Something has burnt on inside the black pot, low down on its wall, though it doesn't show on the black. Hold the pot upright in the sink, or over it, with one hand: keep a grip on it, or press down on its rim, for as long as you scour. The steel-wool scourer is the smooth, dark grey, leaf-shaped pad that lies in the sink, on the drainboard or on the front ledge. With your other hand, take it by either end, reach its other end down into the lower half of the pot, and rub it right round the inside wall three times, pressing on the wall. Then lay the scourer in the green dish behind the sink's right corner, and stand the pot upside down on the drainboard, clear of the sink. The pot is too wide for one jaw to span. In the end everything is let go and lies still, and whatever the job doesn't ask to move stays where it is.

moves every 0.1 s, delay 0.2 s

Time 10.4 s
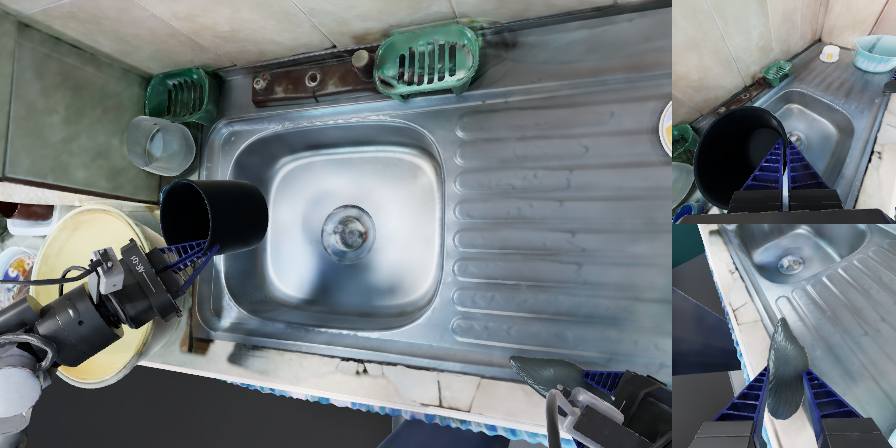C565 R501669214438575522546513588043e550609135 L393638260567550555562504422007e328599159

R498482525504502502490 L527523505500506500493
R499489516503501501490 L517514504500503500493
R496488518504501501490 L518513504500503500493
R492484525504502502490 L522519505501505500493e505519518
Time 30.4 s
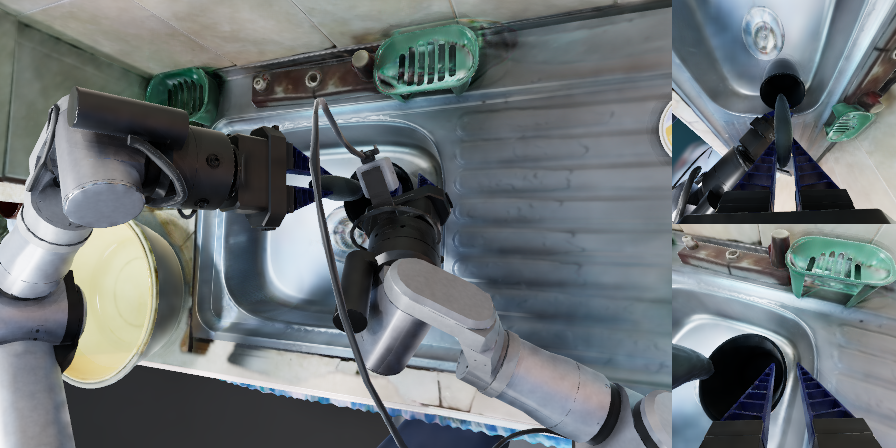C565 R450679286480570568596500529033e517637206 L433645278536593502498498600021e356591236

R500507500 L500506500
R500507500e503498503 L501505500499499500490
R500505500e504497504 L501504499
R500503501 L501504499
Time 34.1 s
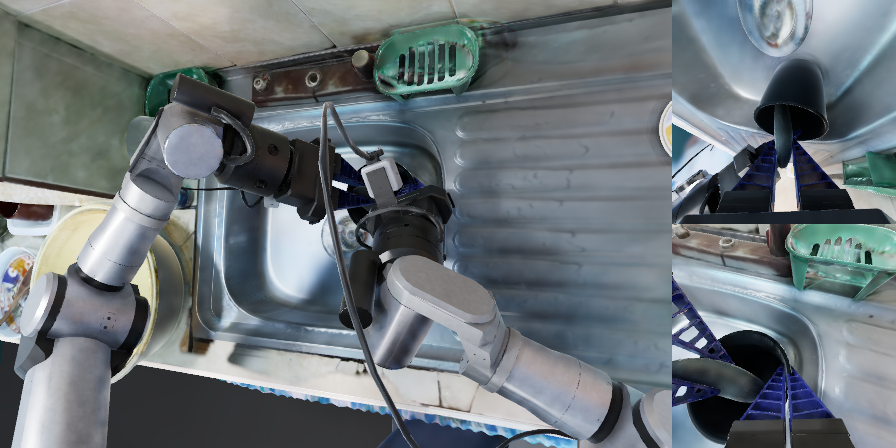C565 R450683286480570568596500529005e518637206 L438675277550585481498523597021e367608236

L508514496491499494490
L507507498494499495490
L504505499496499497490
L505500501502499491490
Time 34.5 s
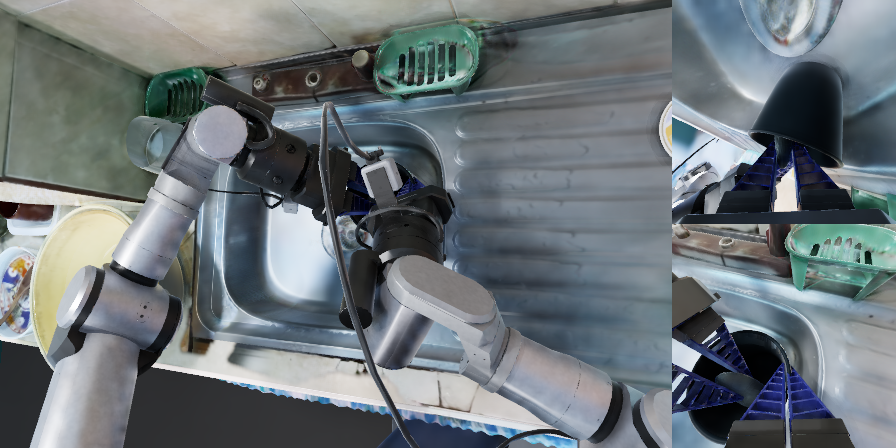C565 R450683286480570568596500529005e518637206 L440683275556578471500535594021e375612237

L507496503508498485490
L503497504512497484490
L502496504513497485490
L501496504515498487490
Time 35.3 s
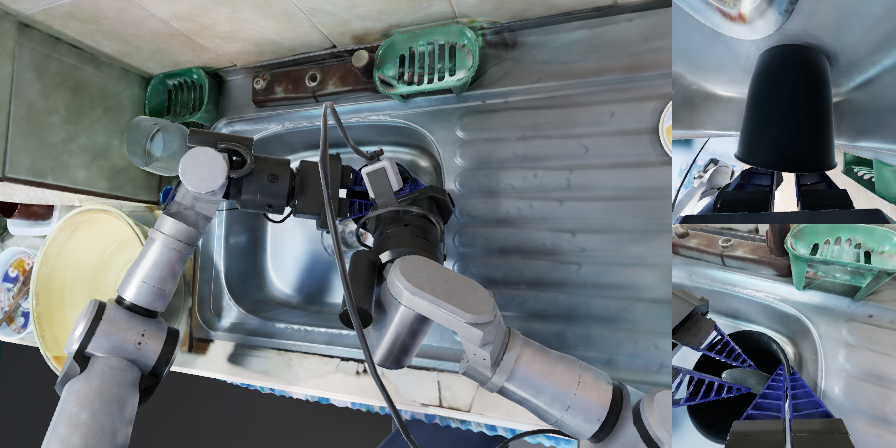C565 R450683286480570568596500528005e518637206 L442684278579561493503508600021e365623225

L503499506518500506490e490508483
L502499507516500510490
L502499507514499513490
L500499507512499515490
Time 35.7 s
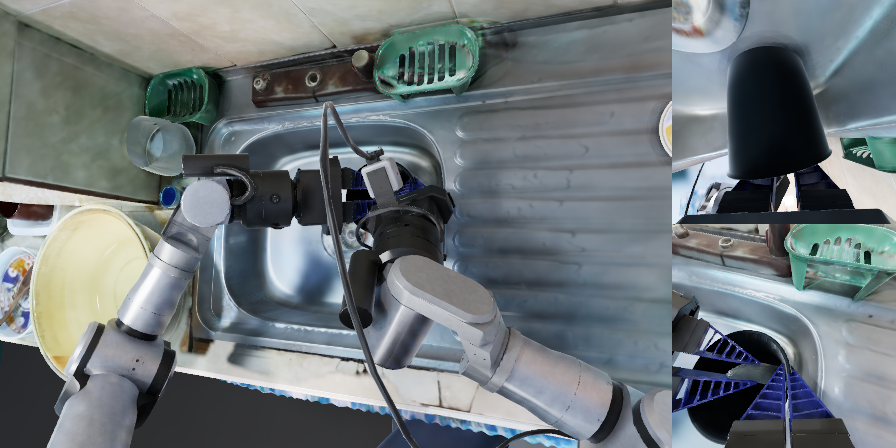C565 R450683286480570568596500528005e518637206 L443684281576564510502482598021e359626217

L499498506510500516490
L496497506508499518490
L495497506507498518490
L493496506504498518490
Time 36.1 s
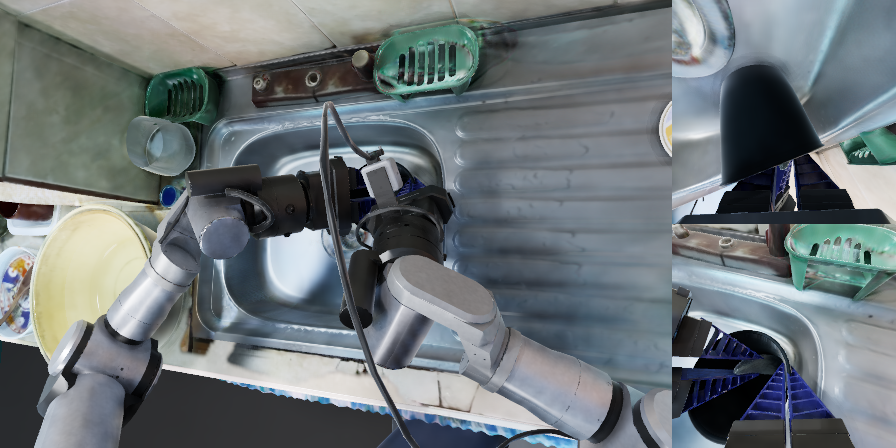C565 R450683286480570568596500528005e518637206 L441686283559578523506468595021e356623218

L491496505502497519490
L490496504499496518490
L488496503496495518490
L487496501492495516490
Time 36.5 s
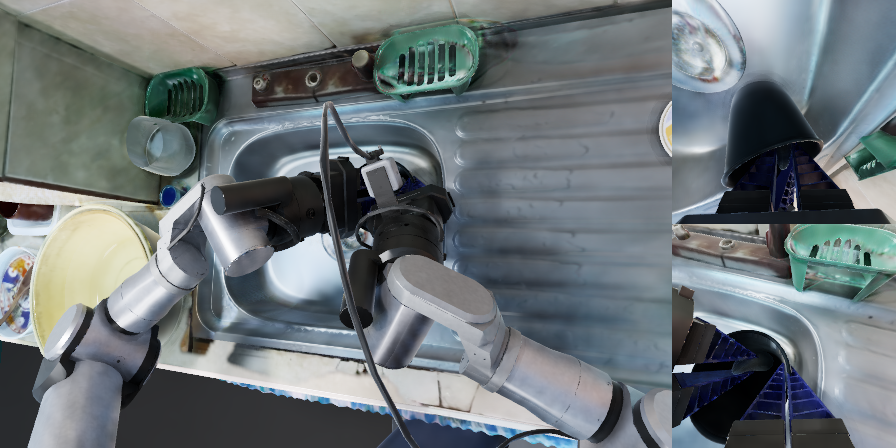C565 R450683287480570568596500528005e518637206 L438687283535590527510468594021e360620224

L486497498489495514490
L488499495485494511490
L489500491483494509490e527493515
R502500501 L491500490482495506490e524494512
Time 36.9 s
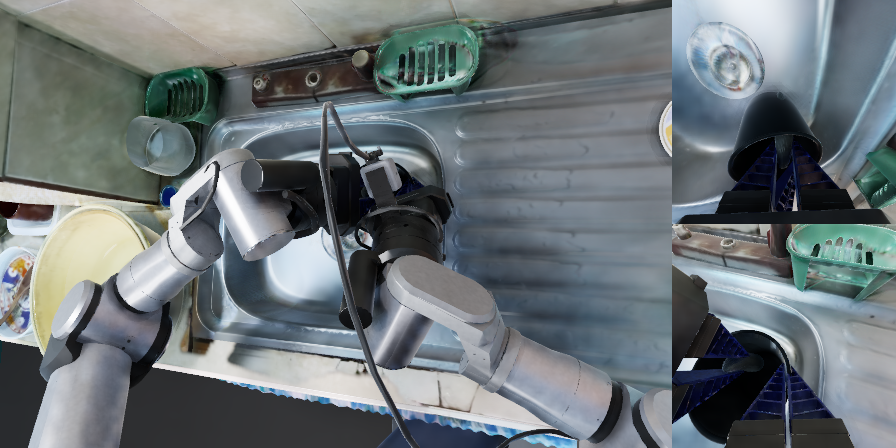C565 R450683286479570568596500529005e518637206 L434686281514598515508483598021e369616232

L493499490482494502490
L497498491482494499490
L499499486480495497490
L501499489482494494490
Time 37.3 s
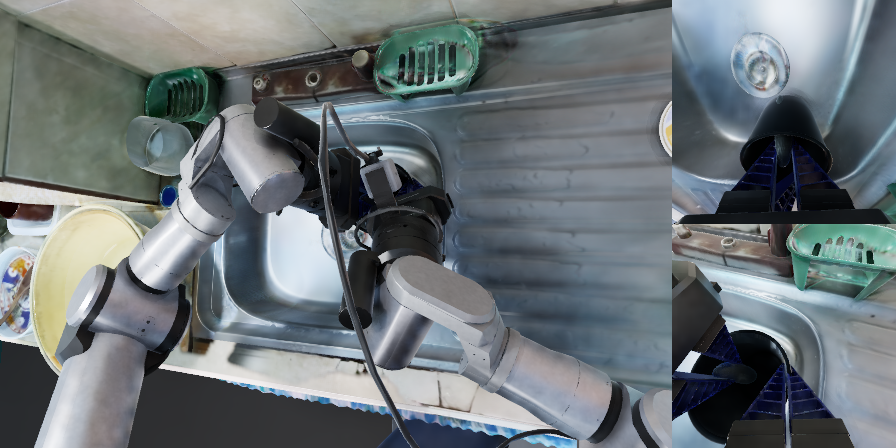C565 R450683286479570568596500529005e518637206 L433686277509599491502509600021e379613237

L504498491484493492490
L502499493490496495490
L503499495493497494490
L507498495493497492490
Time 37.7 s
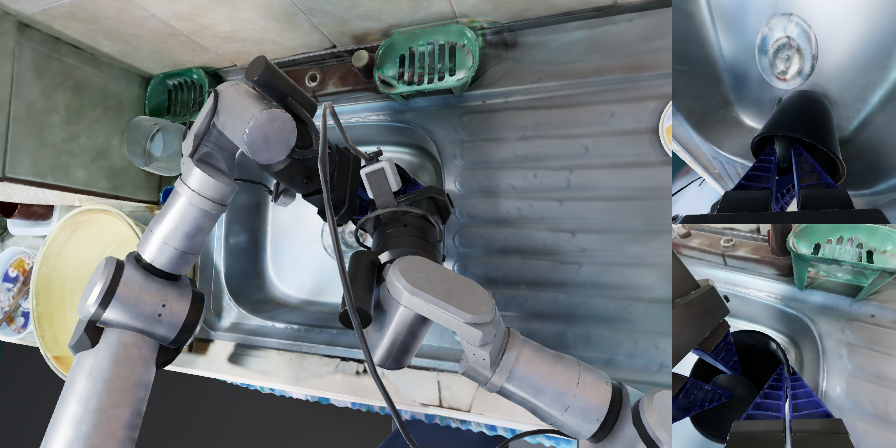C565 R450683286479570568596500529005e518637206 L435685273519594470497531595021e386610240

L509498495492497491490e508493504
L508498495494498493490e507493504
L504500497496497493490
L507499498498497489490
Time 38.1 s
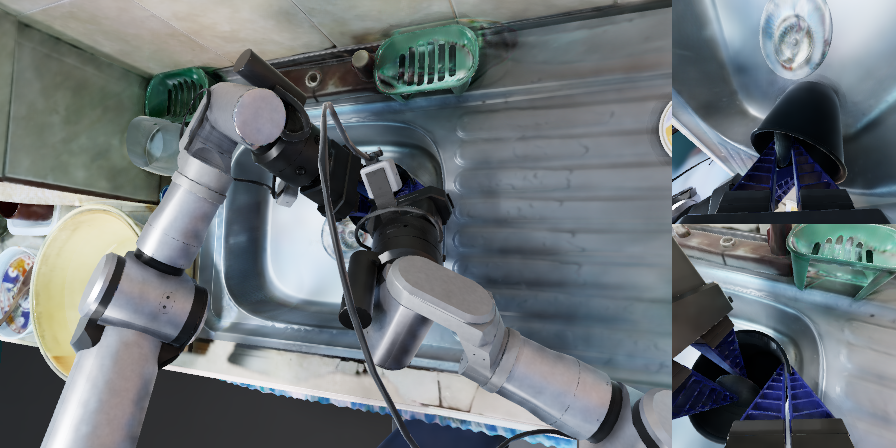C565 R450683286480571568596500529005e518637206 L437684273530588464496539592021e389609241

L508498499498496487490
L506498498498498491490
L504498497498500496490
L504498497
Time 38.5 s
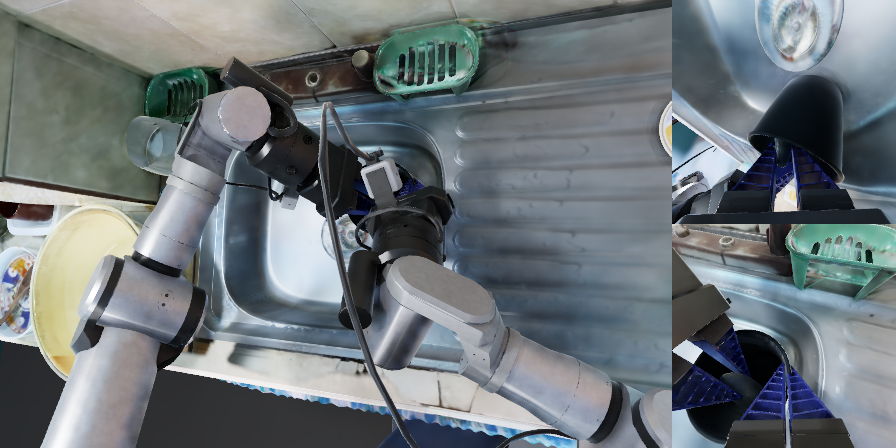C565 R450683286480571568596500529005e518637206 L439685274542583464497541591021e387610240

L504497497
L504497496
L504497496
L502499496
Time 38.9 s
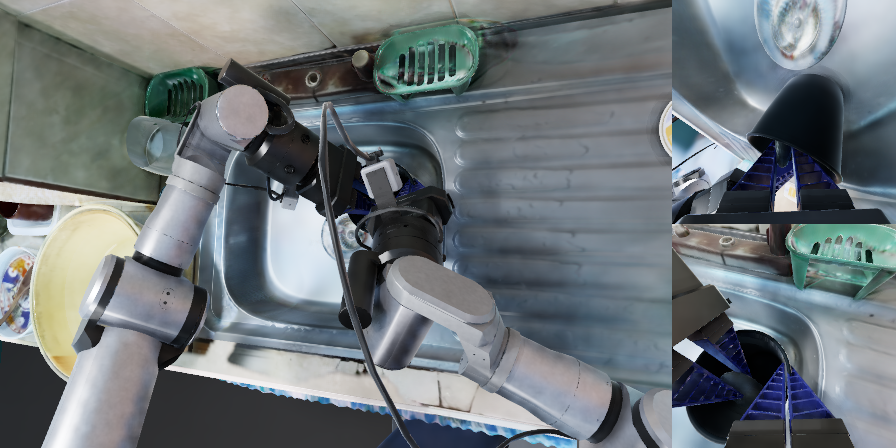C565 R450683286480571568596500529005e518637206 L439685274544582464498542591021e388610240

L501499497
L501499497
L501499497
L501499496
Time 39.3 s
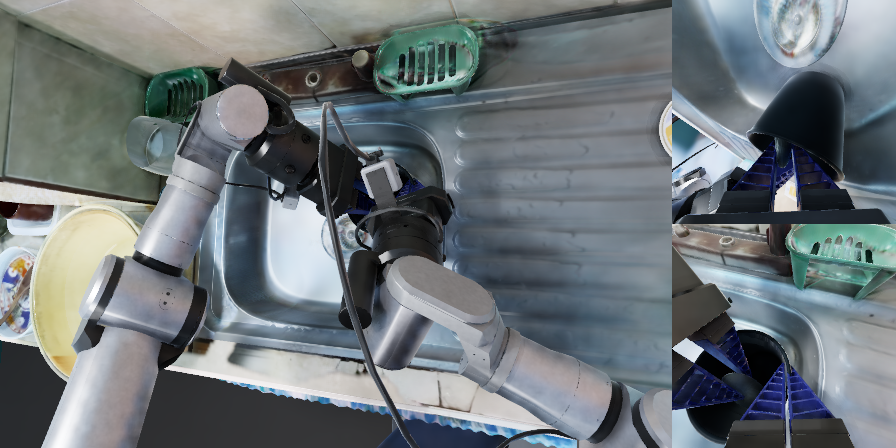C565 R450683286480571568596500529005e518637206 L440684274544582464498541591021e388610240

L501499496
L501499497
L501500497
L501499497
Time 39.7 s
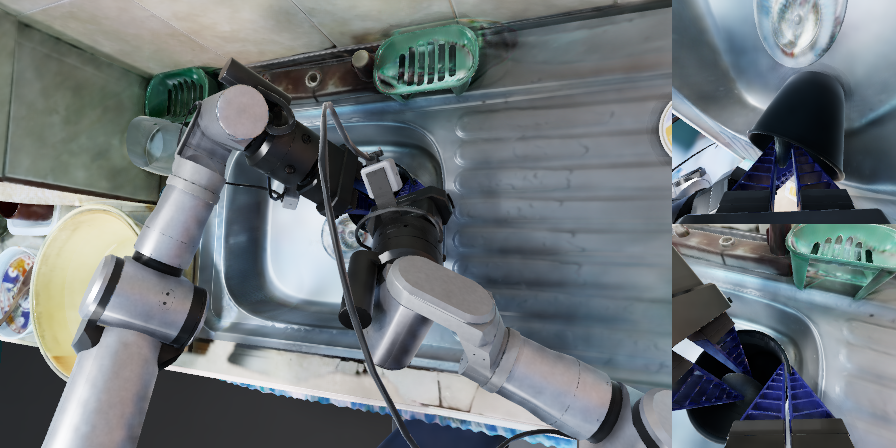C565 R450683286480571568596500529005e518637206 L440684274544582464498541591021e388610240

L501499497
L501499497
L504498499502498493490
L507497502505496485490
L505498503507496482490
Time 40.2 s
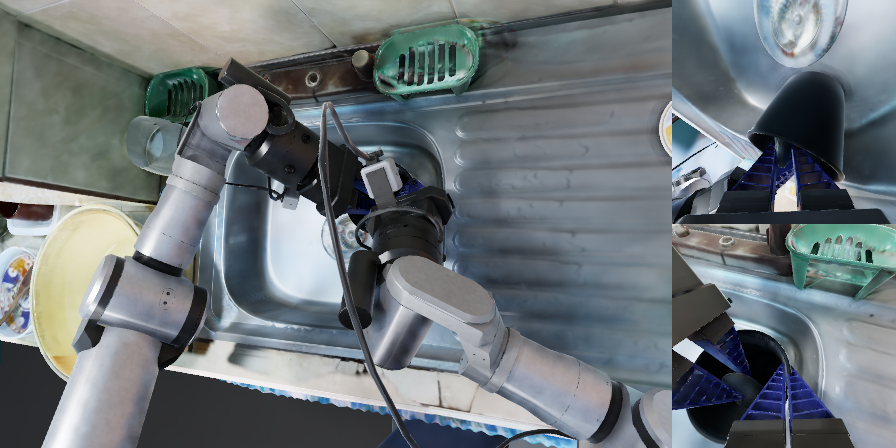C565 R450683286480571568596500529005e518637206 L440684274546581464498541591021e387610239

L505497505509496483490
L502497506512496484490
L501497506513497485490
L499498505515497487490
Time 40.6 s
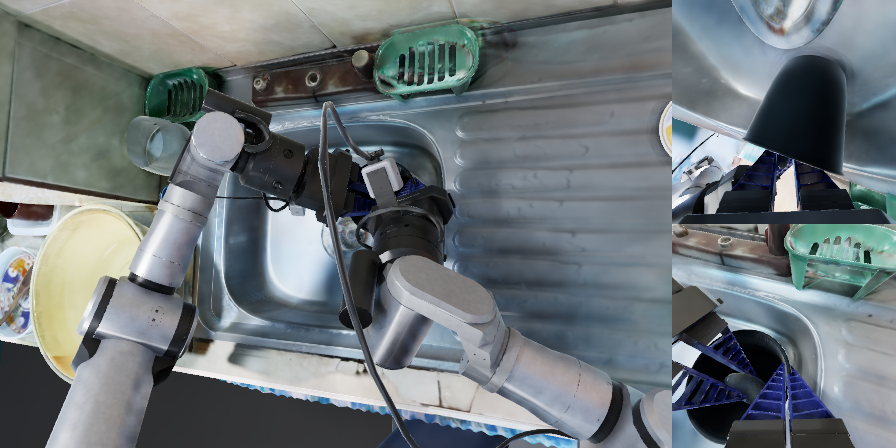C565 R451683286480571568596499528005e518637206 L442684275566571475502531595021e376618233

L499498506516497488490
R498499500 L499499506518499492490
R498499500 L500499507519499495490
R498499500 L501499507519499501490
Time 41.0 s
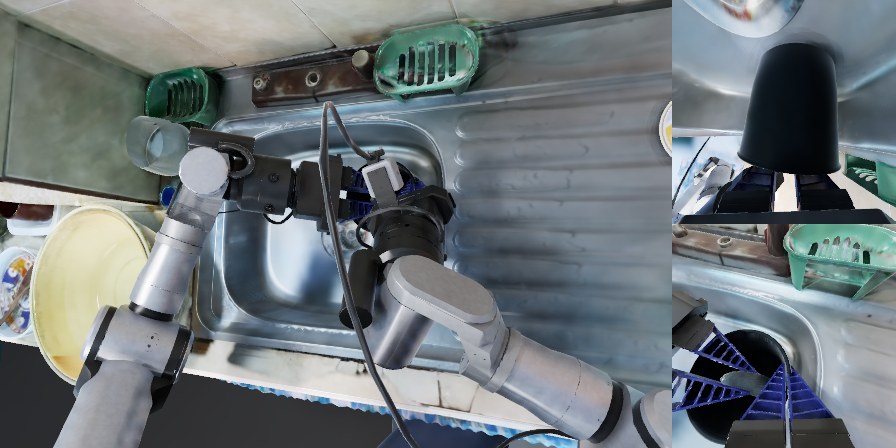C565 R451683286480570568596499528005e518637206 L442684277579561492503510599021e368626223

R498500500 L501500507518499505490
R498500500 L501500508517500510490
L500501508515499513490
L499501508513499515490
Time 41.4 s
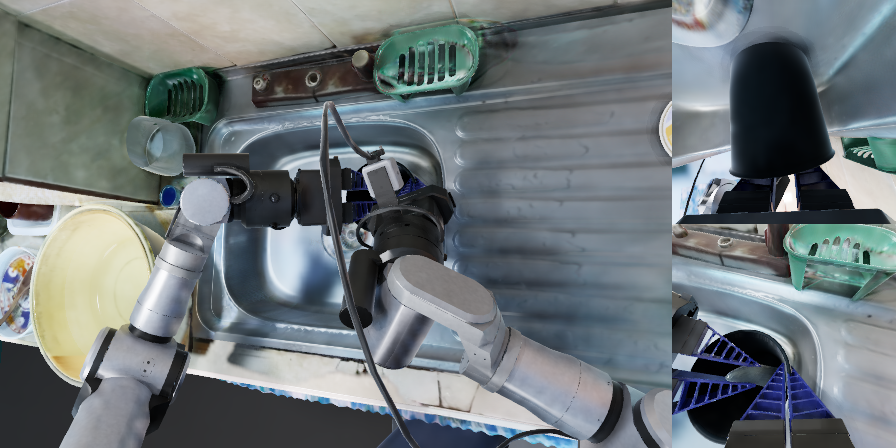C565 R451683286480570568596500528005e518637206 L443684280577563509502484599021e363630215

L497501508511499517490
L495499507509499518490
L494497507508498518490e503496508
L492497506505498518490e508497511
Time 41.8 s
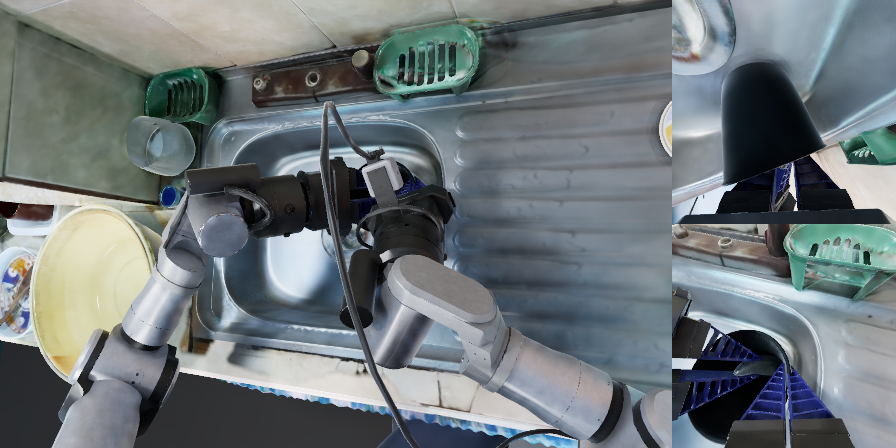C565 R451683286480570568596500528005e518637206 L442686283560577522505469595021e360628215

L493497506502497518490
L490497505499496519490
L487497505497495519490
L487496503494495516490
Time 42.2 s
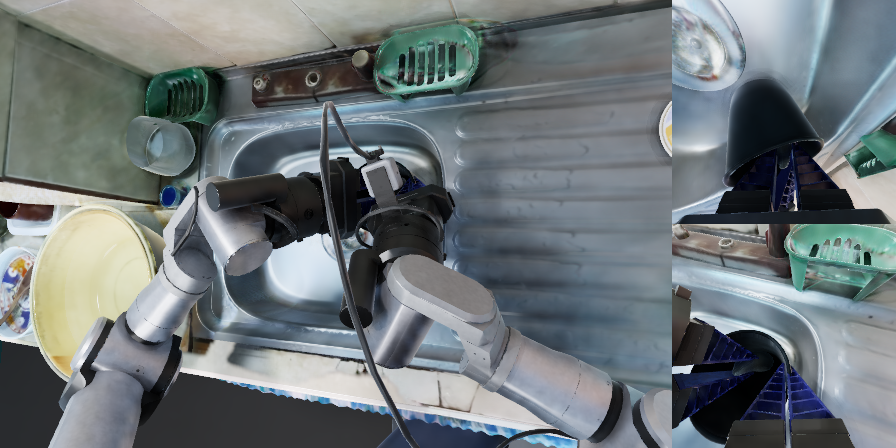C565 R450683287480570568596500528005e518637206 L438687283537589526510468594021e363626219

L485498501490495515490
L487499496486494512490
L488499493484494510490
R502500501 L490500491483494506490
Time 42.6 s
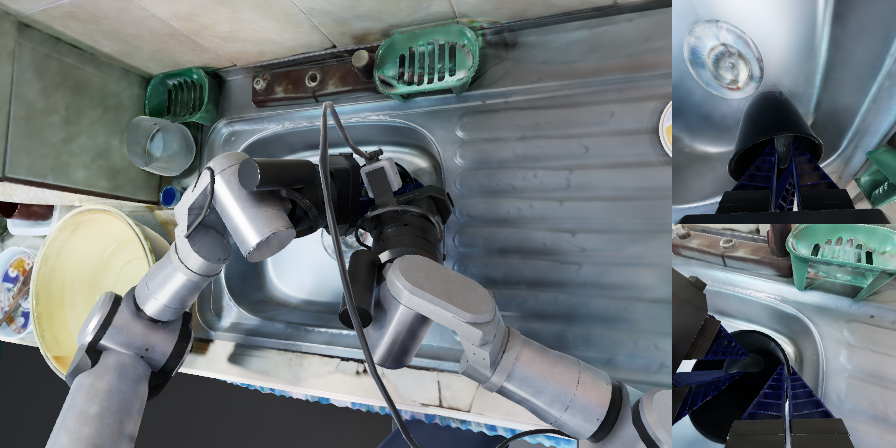C565 R450683286479570568596500529005e518637206 L435686281515597516509482598021e372622228

R502500501 L491500491482494504490
R502500501 L495500491482494500490
R502500501 L498500488481495498490
R502500501 L500499491482494495490e513484512
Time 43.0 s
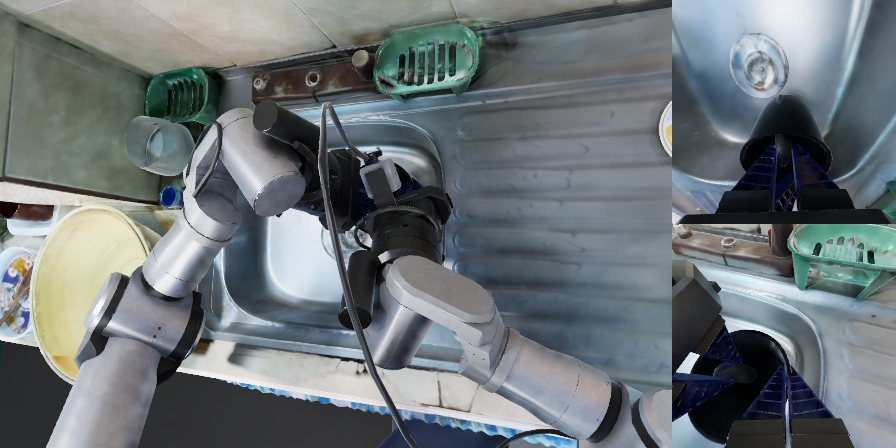C565 R450683286479570568596500529005e518637206 L433686277508599492503507600021e381617235

R502500501 L503498491483493492490e512484511
L504500496486494490490
L509500496487494487490
L513498498491493484490
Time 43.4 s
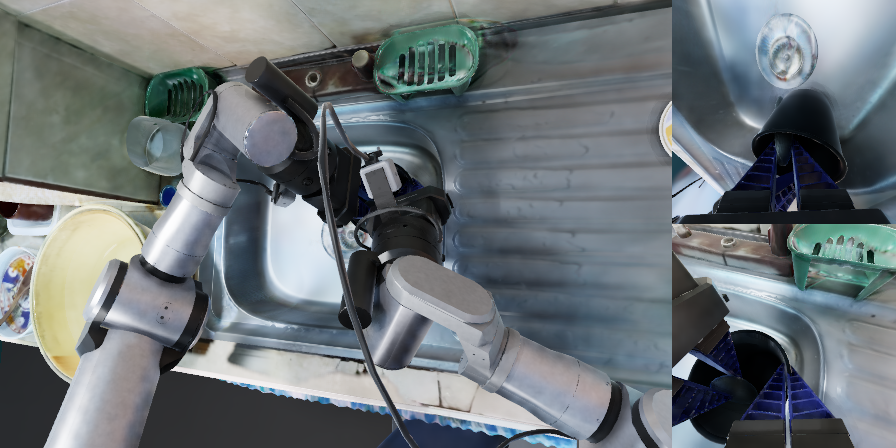C565 R450683286479570568596500529005e518637206 L435685273517594472498529596021e386612239

L511498499494493482490
L510498502499494481490
L508498503502493481490
L506497504507495482490
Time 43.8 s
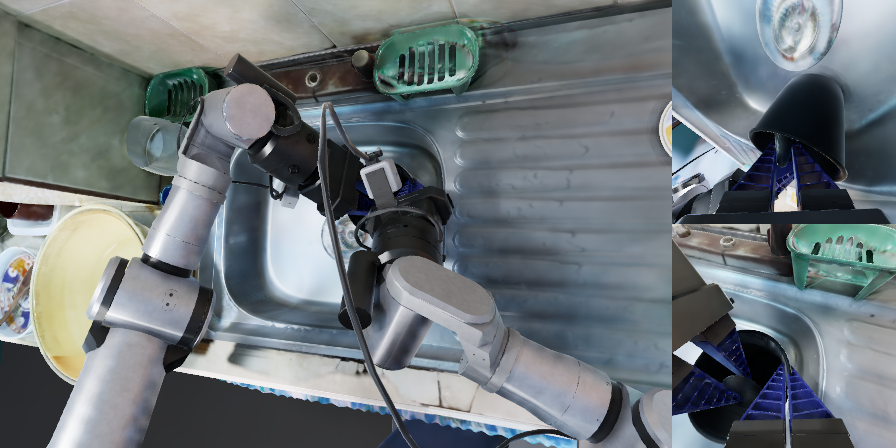C565 R450683286480570568596500529005e518637206 L439684273539584463499541591021e390610240

L504497504509496483490
L503497506511496484490
R498500500 L500498507513496485490
R498500500 L499498506515497486490
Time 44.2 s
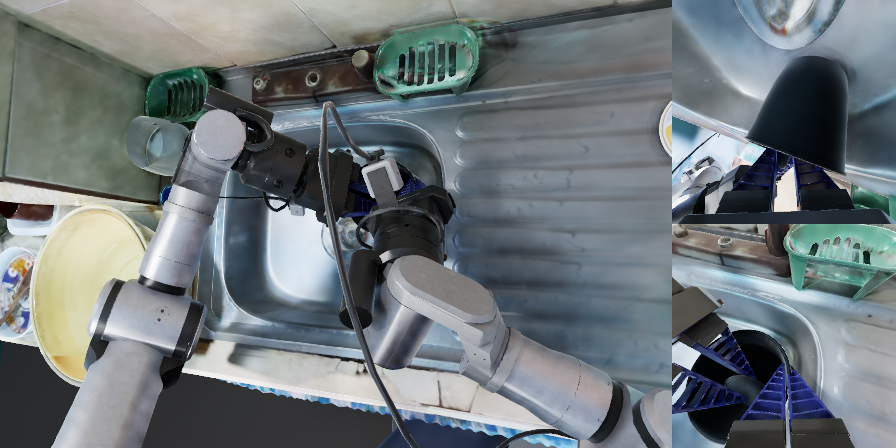C565 R451683286480570568596499528005e518637206 L442683275565572474502532595021e379620232

R498500500 L498498506516498488490
R498500500 L498499506517498492490
R498500499 L499499507518498494490
R498500499 L500500507519499499490
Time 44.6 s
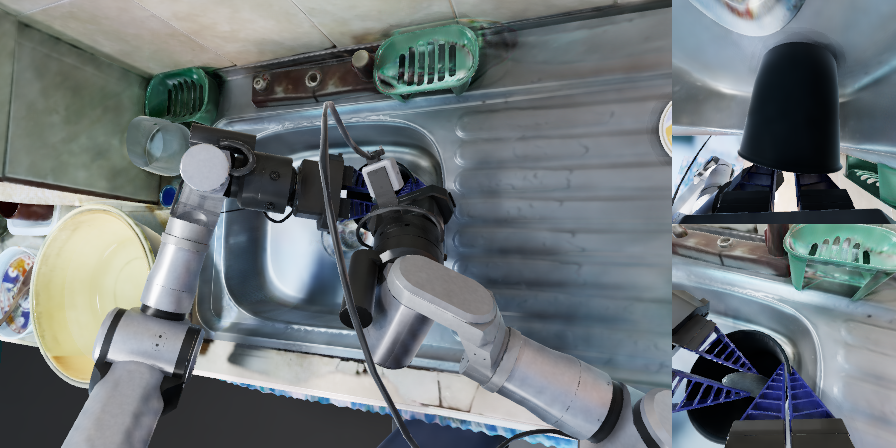C565 R451683286480570568596499528005e518637206 L443683277578562490503511599021e371628223

R498500499 L501500508519499504490
R498499499 L500499505512500503490
R498500499 L500499501504501501490
R498500499
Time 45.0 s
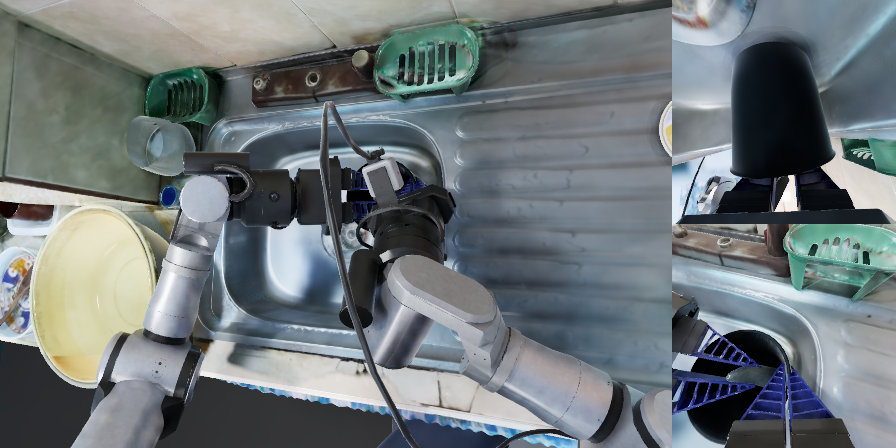C565 R451683286480570568596499528005e518637206 L443684279579561506502487599021e367633214

R498500499
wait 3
L499501505507499506490
L500502508512499511490
L500501506512499514490
L498501506511498516490
